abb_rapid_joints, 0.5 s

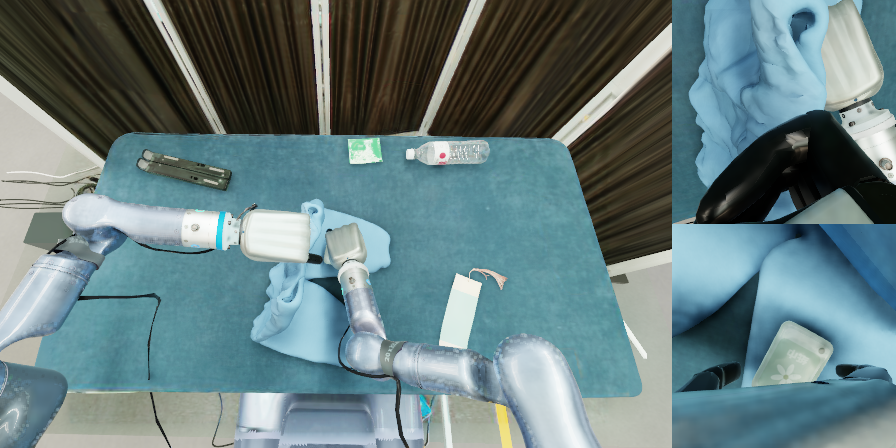R joints 74 -108 22 -73 -6 60 -75, 462 -19 42, -6 16 -98, 94 34 0, 85, tips -22 77 135, -30 149 139, -33 76 90, -45 76 72, -61 78 61. L joints -58 -92 -72 -34 28 -81 116, 409 58 219, -7 -24 -97, -13 -96 24, 8, tips -7 97 102, 10 114 137, 18 75 89, 32 78 73, 50 79 67. Camera 272 -7 751, 36 1 -93, 2 -100 0
T_ROB_R: MoveAbsJ [74.2,-107.8,21.8,-73.2,-5.9,60.3,-75.4], vmax, fine, tool0;
T_ROB_R: g_MoveTo 85.4;
T_ROB_R: Set_thumb [-21.6,77.0,134.9];
T_ROB_R: Set_index [-30.3,149.5,139.4];
T_ROB_R: Set_middle [-33.1,75.9,90.3];
T_ROB_R: Set_ring [-44.9,76.1,71.8];
T_ROB_R: Set_little [-60.6,77.8,61.5];
T_ROB_L: MoveAbsJ [-57.6,-91.6,-72.4,-33.9,27.9,-81.3,115.8], vmax, fine, tool0;
T_ROB_L: g_MoveTo 7.8;
T_ROB_L: Set_thumb [-7.4,97.4,101.7];
T_ROB_L: Set_index [10.1,113.7,136.8];
T_ROB_L: Set_middle [17.8,75.3,89.2];
T_ROB_L: Set_ring [32.3,77.7,73.4];
T_ROB_L: Set_little [50.4,78.7,67.2];

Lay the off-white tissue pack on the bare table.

T_ROB_R: MoveAbsJ [74.4,-109.5,21.7,-70.7,-6.6,59.1,-74.7], vmax, fine, tool0;
T_ROB_R: g_MoveTo 46.7;
T_ROB_R: Set_thumb [-19.7,85.8,128.0];
T_ROB_R: Set_index [-31.6,134.0,140.4];
T_ROB_L: g_MoveTo 0.0;
T_ROB_L: Set_thumb [-7.3,97.3,102.6];
T_ROB_L: Set_index [10.1,113.8,136.9];
